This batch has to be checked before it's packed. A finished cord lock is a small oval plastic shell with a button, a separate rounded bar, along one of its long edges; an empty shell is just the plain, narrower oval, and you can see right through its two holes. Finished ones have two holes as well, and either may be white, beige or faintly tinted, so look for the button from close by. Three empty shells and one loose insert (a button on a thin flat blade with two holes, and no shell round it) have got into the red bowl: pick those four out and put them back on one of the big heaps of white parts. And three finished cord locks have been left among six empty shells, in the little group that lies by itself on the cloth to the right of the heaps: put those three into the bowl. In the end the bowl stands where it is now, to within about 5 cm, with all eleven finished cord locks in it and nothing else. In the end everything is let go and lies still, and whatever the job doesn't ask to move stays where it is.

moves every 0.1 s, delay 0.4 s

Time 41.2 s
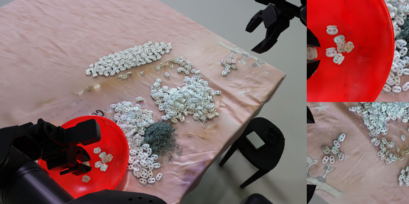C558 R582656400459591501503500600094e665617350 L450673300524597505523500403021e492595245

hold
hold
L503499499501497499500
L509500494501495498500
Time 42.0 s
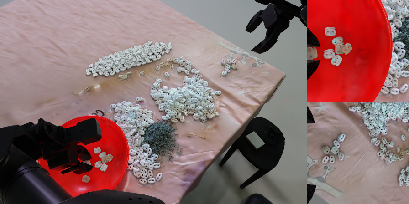C558 R582656400459591501503500600094e665617350 L450674300524597508527501404021e490590241

L508512495
L503509497500500499514
L502504497499500499510
L500500499499500500507
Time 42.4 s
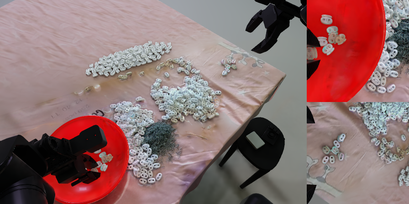C558 R582656400459591501503500600094e665617350 L457675294528595513540501408021e484577228

hold
L498490501500497499528
L496481502501494498528
L488484506502493498521
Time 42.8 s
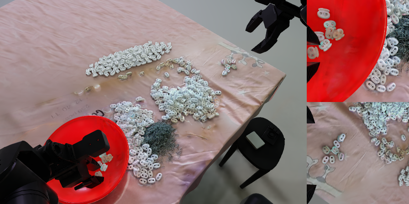C558 R582656400459591501503500600094e665617350 L458677294528595513540501408030e483577227

L485492508501494498508
L487499507501494498500
L493501504501497499500
L494501503500498499500
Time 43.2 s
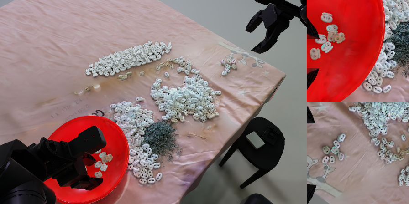C558 R582656400459591501503500600094e665617350 L456672295530594516546501411056e483576227

L494500504500498499500
L494501504500497499500
L494501503
L494501504500498499500
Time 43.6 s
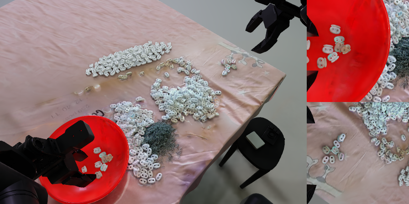C558 R582656400459591501503500600094e665617350 L452672297530593518551500414058e484579229

L494501504501498499500
L495501502
L498501501
hold
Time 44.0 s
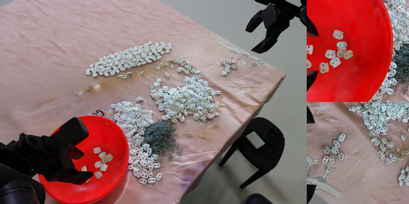C558 R582656400459591501503500600094e665617350 L449671299531593519553500415058e484582231

hold
hold
hold
L501505500498501503468
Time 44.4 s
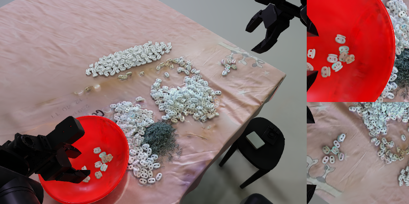C558 R582656400459591501503500600094e665617350 L448672299531593521554501416058e485585233

L501509500496502506468
L502510501495504508476
L502510501495504508491
L502510501496502505500
L501509500
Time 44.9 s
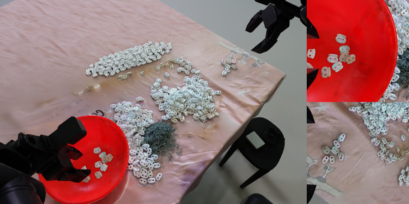C558 R582656400459591501503500600094e665617350 L448674299527595518553500415035e485584233

L499509499
L499510498
L499506499
L500502500
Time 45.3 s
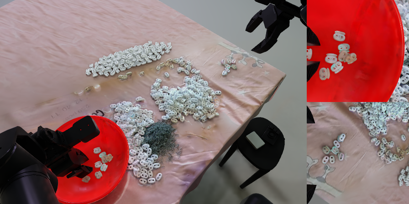C558 R582656400459591501503500600094e665617350 L449678300521597512550500414027e486581235

L500502500500500500486
L500502499500500500486
L500502499500500500489
L501502499500500500495
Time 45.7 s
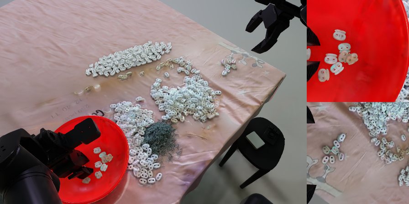C558 R582656400459591501503500600094e665617350 L448680300521597512551500414026e486583236

L501502499500500500495
L500502499500500500494
L500497499500500500504
L501492499
